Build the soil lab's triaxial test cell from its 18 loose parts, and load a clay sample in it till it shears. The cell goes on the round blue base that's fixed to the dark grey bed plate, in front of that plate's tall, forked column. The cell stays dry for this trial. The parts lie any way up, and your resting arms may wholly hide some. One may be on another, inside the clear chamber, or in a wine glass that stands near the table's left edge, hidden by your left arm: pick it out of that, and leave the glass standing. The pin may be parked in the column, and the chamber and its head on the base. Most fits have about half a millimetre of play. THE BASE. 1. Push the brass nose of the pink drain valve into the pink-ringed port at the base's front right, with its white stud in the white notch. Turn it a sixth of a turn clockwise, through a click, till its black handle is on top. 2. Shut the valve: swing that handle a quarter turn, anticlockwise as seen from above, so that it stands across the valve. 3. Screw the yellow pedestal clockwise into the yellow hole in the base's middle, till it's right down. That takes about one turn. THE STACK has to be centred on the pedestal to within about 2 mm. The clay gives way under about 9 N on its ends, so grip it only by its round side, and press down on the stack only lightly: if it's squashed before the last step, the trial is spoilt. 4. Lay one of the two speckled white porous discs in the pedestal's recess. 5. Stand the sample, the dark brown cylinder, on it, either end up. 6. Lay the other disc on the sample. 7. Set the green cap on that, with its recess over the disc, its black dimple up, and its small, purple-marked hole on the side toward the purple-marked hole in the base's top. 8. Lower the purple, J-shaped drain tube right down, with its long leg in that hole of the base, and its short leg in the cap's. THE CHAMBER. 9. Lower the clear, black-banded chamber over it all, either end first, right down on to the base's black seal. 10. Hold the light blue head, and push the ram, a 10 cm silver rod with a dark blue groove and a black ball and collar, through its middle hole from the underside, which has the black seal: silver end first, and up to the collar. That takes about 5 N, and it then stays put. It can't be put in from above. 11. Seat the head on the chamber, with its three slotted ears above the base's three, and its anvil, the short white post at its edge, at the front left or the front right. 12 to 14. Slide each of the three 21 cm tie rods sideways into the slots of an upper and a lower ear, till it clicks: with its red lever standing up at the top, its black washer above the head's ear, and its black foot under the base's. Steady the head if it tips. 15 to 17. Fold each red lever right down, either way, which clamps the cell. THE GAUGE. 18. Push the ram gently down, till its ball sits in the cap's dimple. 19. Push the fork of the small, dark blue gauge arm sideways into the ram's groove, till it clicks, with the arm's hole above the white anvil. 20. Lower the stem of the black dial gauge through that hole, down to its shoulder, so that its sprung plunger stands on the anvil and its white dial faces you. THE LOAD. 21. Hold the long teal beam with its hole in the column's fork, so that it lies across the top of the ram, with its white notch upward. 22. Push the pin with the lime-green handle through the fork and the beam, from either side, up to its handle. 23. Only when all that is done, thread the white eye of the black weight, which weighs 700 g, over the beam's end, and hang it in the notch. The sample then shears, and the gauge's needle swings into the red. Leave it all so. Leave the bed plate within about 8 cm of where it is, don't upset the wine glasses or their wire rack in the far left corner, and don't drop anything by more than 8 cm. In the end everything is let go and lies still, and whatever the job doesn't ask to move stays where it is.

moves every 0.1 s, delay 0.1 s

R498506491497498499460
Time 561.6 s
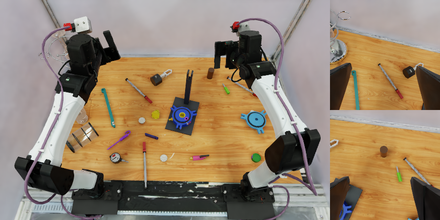C559 R560667408490546588599501511093 L440643402492523597598483512093

R495511483493495497460
R491514471491491495460
R489511462491487493486
R485510451490481491491
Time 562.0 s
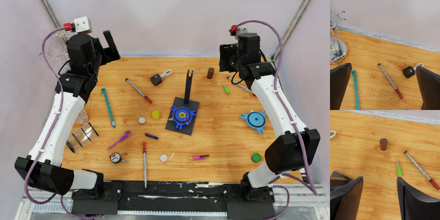C559 R560673403489555583599498514043 L440643402492523597598483512093

R484507445490477489500
R484508442489473487500
R485514441488470485500
R486520442486468484500
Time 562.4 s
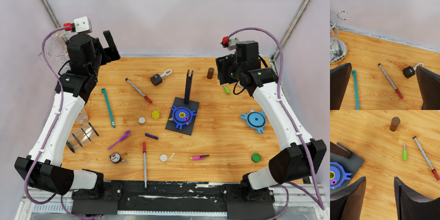C559 R555675389478564574593491536042 L440643402492523597598483512093

R487523443486466484500
R488524444486466485500
R489524444487465486500
R489523444487465486500
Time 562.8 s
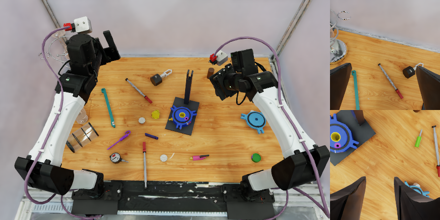C559 R552682375469577555577486563042 L440643402492523597598483512093

R489523446488465487500
R490524447488465488500
R491526447488465488500
R492527448489466489500
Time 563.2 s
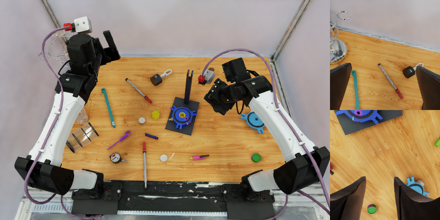C559 R549690361466587535551486585042 L440643402492523597598483512093

R492527450489466489500
R488528458493468491500
R484527466497469493500
R482531469498472495500
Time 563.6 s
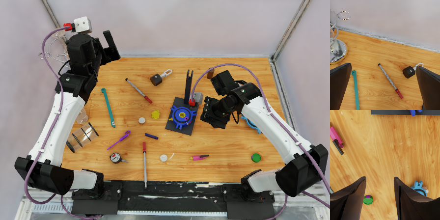C559 R545700349468594515521491597042 L440643402492523597598483512093

R481533471500475496500
R481537471500481498500
R481540470500487499500
R483540474501492500500
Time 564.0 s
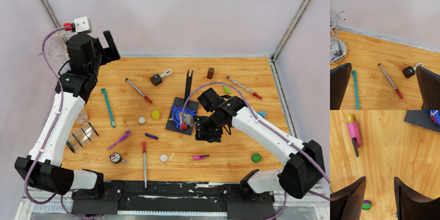C559 R540713338471596503498496600042 L440643402492523597598483512093

R484538479502496501500
R487532486502499502500
R488527491501501503500
R496519491499500500500
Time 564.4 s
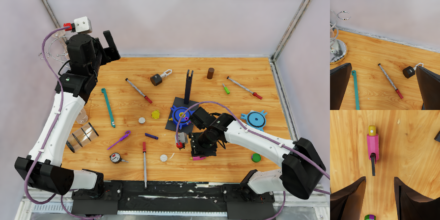C559 R537725330472596500492497600042 L440643402492523597598483512093

R503515489496499498500
R505510490496499497500
R505507492496500497500
R503504494497500498500
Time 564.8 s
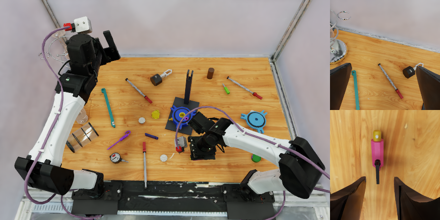C559 R537728329473596499492499600042 L440643402492523597598483512093

R502502495
R502502495
R502502495
R502502495
R502502495
R502501496
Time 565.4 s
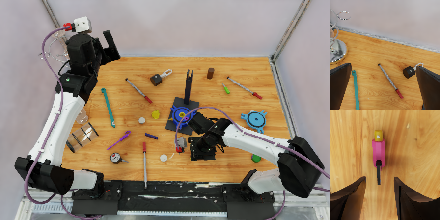C559 R537728328473596498491499600042 L440643402492523597598483512093

R502501497
R502501497
R501500498
hold
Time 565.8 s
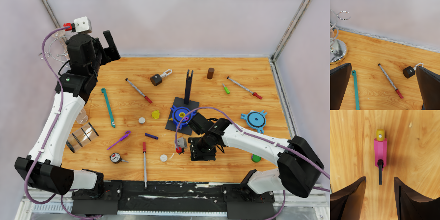C559 R538729328474597497492500600042 L440643402492523597598483512093

hold
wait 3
R493505504502501502500
R487510507503502504500
R486515507503502505500
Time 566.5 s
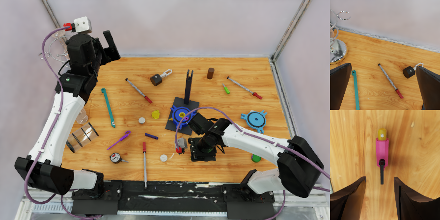C559 R537730327474597497492501600042 L440643402492523597598483512093

R485518507503501505500
R486517506503501504500
R486516506503501504500
R490514503502500502500
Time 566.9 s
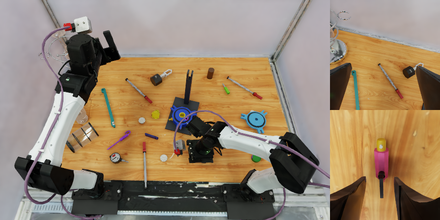C559 R535736327474596497493502600042 L440643402492523597598483512093

R495512502501500501500
R496507502
R496503503
R495500504502500502500
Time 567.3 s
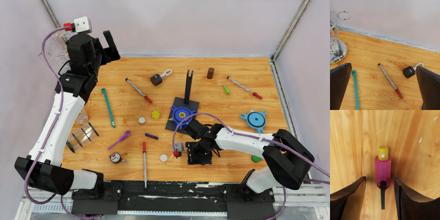C559 R535739327475597496493503600042 L440643402492523597598483512093

R495500504503500502500
R495500504502500502500
R495500504502500502500
R496499504
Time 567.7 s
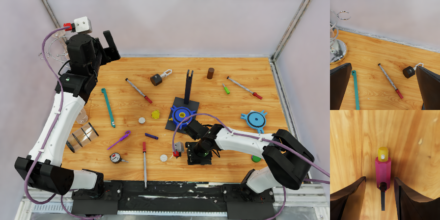C559 R535739327474596496493502600042 L440643402492523597598483512093

R497499503
R499500502
hold
hold
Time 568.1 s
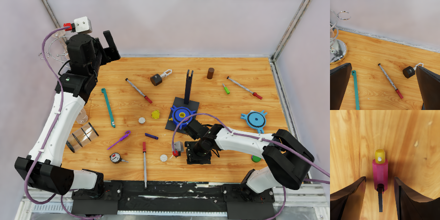C559 R534739328472596497493501600042 L440643402492523597598483512093

hold
hold
R501500500500500500460
R501500500500500500460
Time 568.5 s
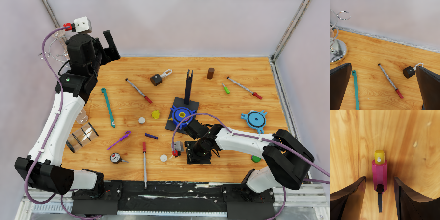C559 R534739328472596497493501600029 L440643402492523597598483512093

R501500500500500500472
R501500500500500500483
R501500500500500500483
R500500499500500500483
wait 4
R508497496499501496490 L501510494495503503500
R515495493497502493490 L501520489489505506500
R518486494499504490490 L499529480484507510500
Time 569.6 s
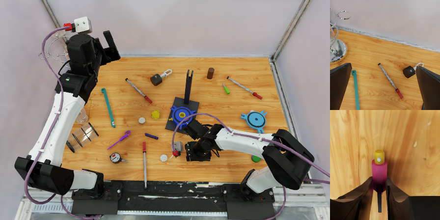C559 R534739327473596497493501600018 L441645402493526596598484511093

R519477497500506489490 L496532473481509513500
R516468507507512485490 L493534464478511514500
R510461518514517484490 L490535456476512515500
R506462528523523481490 L486535450475514514500
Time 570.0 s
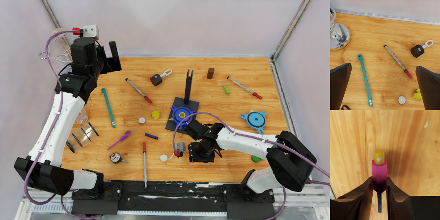C559 R538733326484599500500500600018 L441656395499545590600497503093

R508467532528528477490 L483535446475514513500
R510473535532531476490 L483536445475516511500
R510478537535532477490 L485538444475517508500
R504481541540531483490 L486542444476518505500
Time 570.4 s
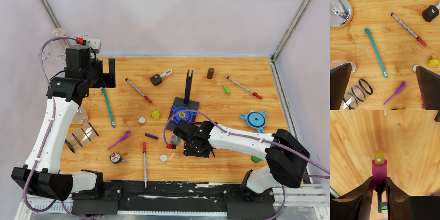C559 R538727333506597524520475595019 L436665381503563577599506491093

R497480545545530488490 L487544443477518503500
R492481548548527493490 L488544444479517500500
R490482549551525496490 L489542445482517498500
R490484549551521499490 L489539449486514496500
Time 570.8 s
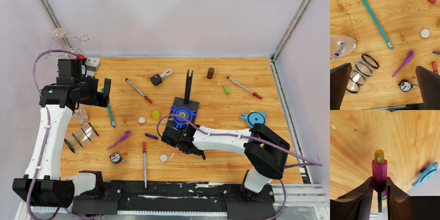C559 R537727342527582551534442574019 L431679366511579561597504477093

R491485548551518499490 L489537453490512496500
R491488546544513499490 L490528465496509497500
R492491545537509498490 L491520476501507499500
R491495539526506499490 L492513483502504500500
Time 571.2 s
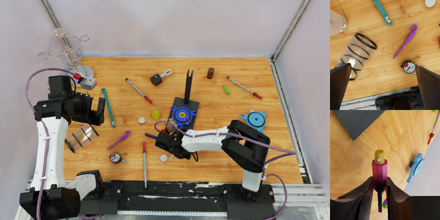C559 R536730351538559571538420546019 L426690354516583553596499472093

R490498534519503499490 L491511487501500501500
R496498525511503498490 L494505493
R500497517507503496490 L497502497
R500492512505502496490
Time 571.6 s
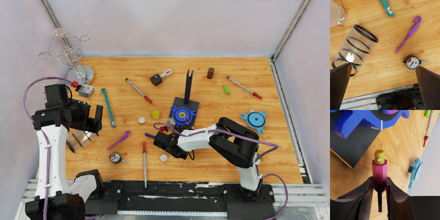C559 R536734355540554574539417539019 L424692351515583553596500473093

R499489511506501497490
R499487511506501497490
R500487511506501497490
R500487510506501497490
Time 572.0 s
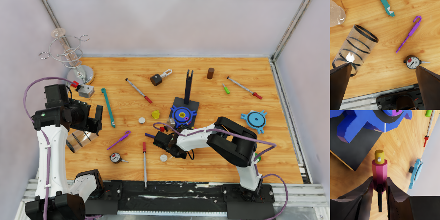C559 R536735356540554574539417539019 L424692351515583553596500472093

R500487510506501497490
R500488510506501497490
R500490507505500497490
R502494504503500497490
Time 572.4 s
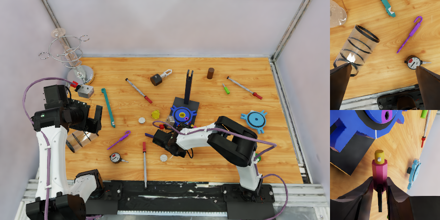C559 R535732358541550576540415535019 L424692351515583554596500472093

R503498501501500497490
hold
hold
hold
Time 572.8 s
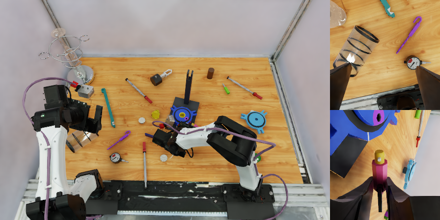C559 R535731358542548577537413534019 L424692351516583554596500472093

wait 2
R496505503501499502490
R492509506503499503490
R492513507502498502490
R493515506
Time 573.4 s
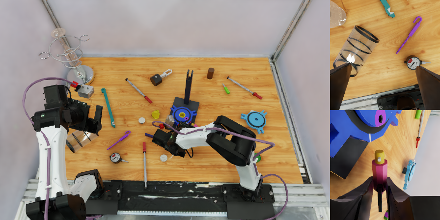C559 R535733359542548577537413534019 L424692351516583554596500472093

R495510506501499500490
R496505506
R496502504
R496500504
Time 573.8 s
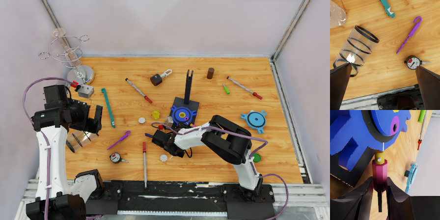C559 R534735360542548577535413535019 L424692351516583554596500472093

R496500503
R496501502
R497501502
R497501502
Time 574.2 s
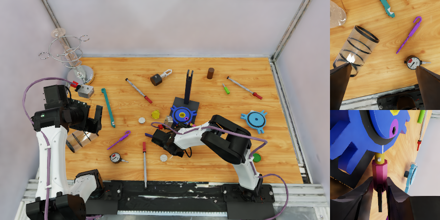C559 R534735361542547577535413534019 L424692351516583554596500472093

R497501502
R498501501
hold
hold
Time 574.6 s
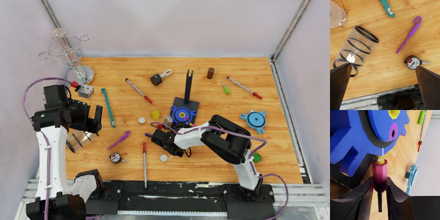C559 R533736361541547578536413533019 L424692351516583554596500472093

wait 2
R499500501
R496500504
R493500507
R491499509
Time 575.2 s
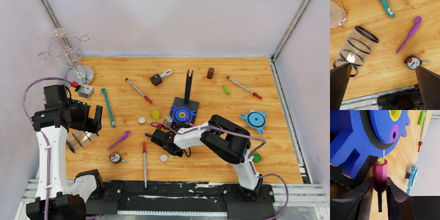C559 R532736362541547578536413533019 L424692351516583554596500472093

R493499508
R493499507
R495499505
R495499505
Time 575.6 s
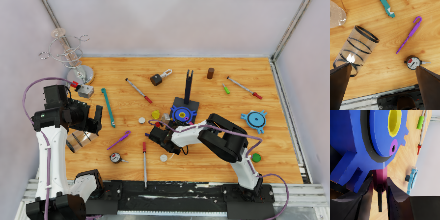C559 R530736364541547578536413533019 L424692351516583554596500472093

R495499505
R495499505
R494499505
R493499504501500503490
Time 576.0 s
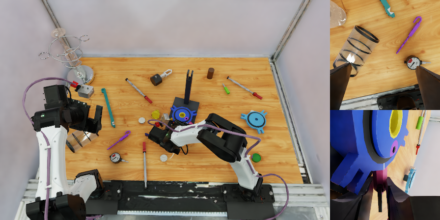C559 R531736364542547578534412534019 L424692351516583554596500472093

R493498504502500504490
R492498504502500505490
R492497504502500505490
R492497505502500505490
R492498505502500505490
R491498505502500505490
R491498505502500505490
R491497505502500505490
R500500500500500500490
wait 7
R498503499496499504490
R497505498491499508490
R495508497487498511490
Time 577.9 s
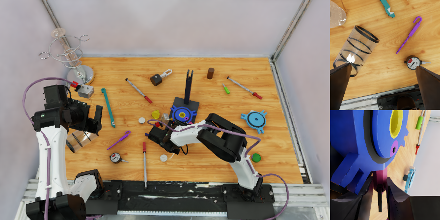C559 R531735364542547578533412535019 L424692351516583554596500472093

R494510495483498515490
R493510494479498520490
R494510493477498524490
R494510491475497526490
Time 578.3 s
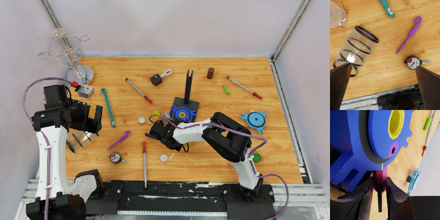C559 R531735364537560571542421545019 L424692351516583554596500472093

R494510490475497526490
R494509490475497525490
R494508489475496525490
R493507488475496525490
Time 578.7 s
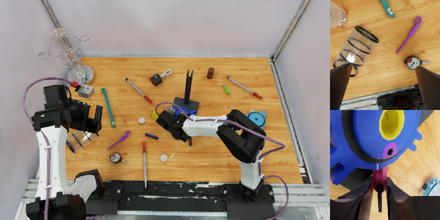C559 R531736364522579557557442558019 L424692351516583554596500472093

R493507487475496525490
R493506487476496525490
R493505486476496525490
R492503486476496525490
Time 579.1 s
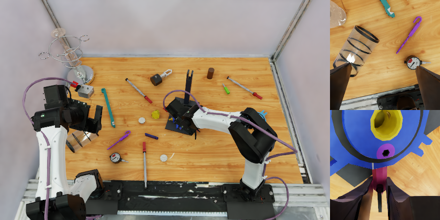C559 R531736364504591542567467566019 L424692351516583554596500472093

R492502486475496524490
R493501487476496523490
R494500488477496523490
R495500491482497518490
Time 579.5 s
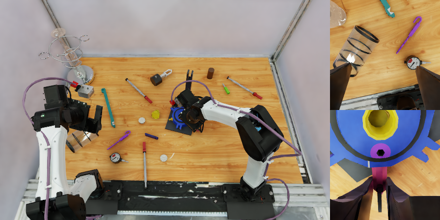C559 R531736364485596524572494569019 L424692351516583554596500472093

R496500495487498513490
R497500498491499508490
R497500501494500506490
R497500501495500505490
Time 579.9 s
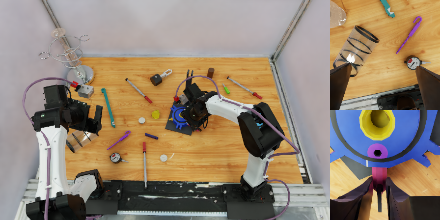C559 R530736364477596515572506569019 L424692351516583554596500472093

R496500501497500505490
R496500501498499504490
R496500501498499504490
R496500502498499504490
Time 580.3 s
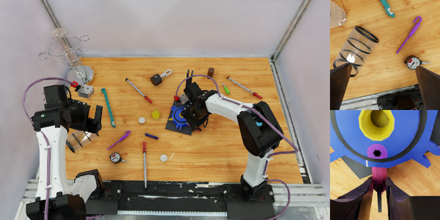C559 R530736364477596514572507569019 L424692351516583554596500472093

R496500502498499504490
R500500500500500500490
R500500500500500500490
hold
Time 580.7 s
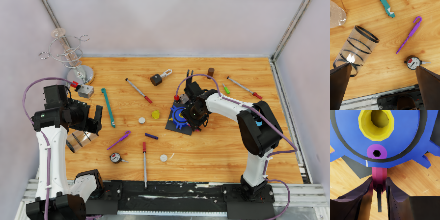C559 R530736364476596513572509569019 L424692351516583554596500472093

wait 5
R500500499500500500514
R500500499500500500514
R500500499500500500513
R499500496
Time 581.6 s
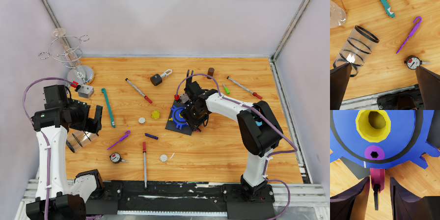C559 R531736365476596514573508568031 L424692351516583554596500472093

R499500494
R499500494
R499500494
R499500494
R500501495
R501501496
R502500496
R501500497
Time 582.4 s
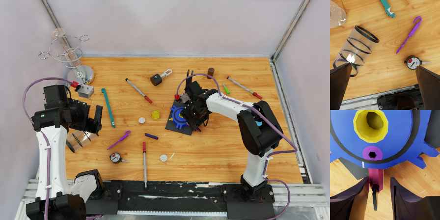C559 R531736365477596514573508568031 L424692351516583554596500472093

R501500498
hold
hold
hold
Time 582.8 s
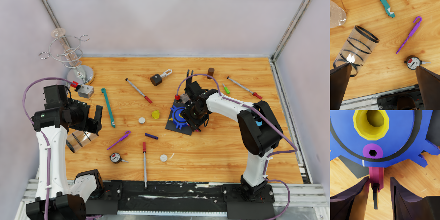C559 R531736364477596513573508568031 L424692351516583554596500472093

R503497495
R507495491499500500500
R510492488
R511488486
R508486489
R506487492502500501500
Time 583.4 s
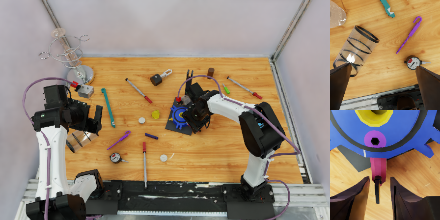C559 R533734361478597512573508568031 L424692351516583554596500472093

R504492495
R503496496
R508497499501499500500
R513497501501497500500
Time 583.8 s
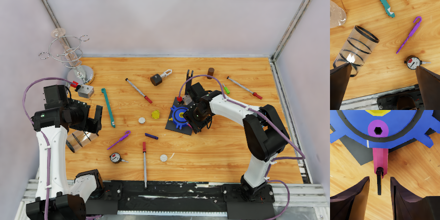C559 R534733360477597512573508568031 L424692351516583554596500472093

R517497505
R518496510501499500500
R513496513
R508495516500500501500
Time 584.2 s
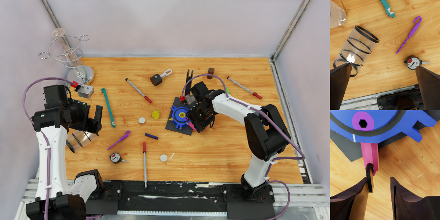C559 R538733362478597512572508569031 L424692351516583554596500472093

R502495519
R500495524501501501500
R496497525503500501500
R491496526505500502500
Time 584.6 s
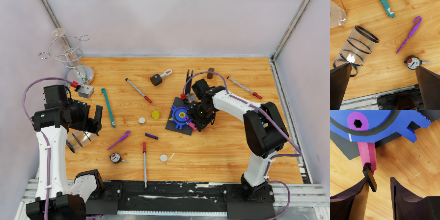C559 R538733363478597507572511568032 L424692351516583554596500472093

R491496525507500503500
R492496524508500503500
R492496523508500503500
R493496524508500503500
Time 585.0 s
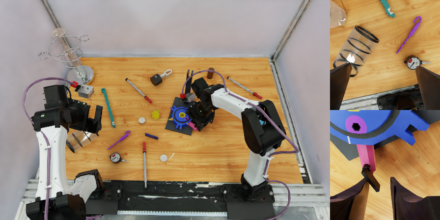C559 R538733363479598505572512568032 L424692351516583554596500472093

R492496524508500503500
R492496523509500503500
R493496522509500504500
R494497521508500503500
R494497520508500503500
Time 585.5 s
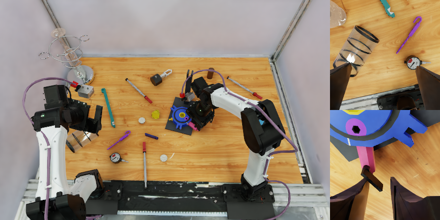C559 R538732364479598506572511568032 L424692351516583554596500472093

R494497519508500503500
R494498518507501503500
R495498517507501503500
R495498516507501503500
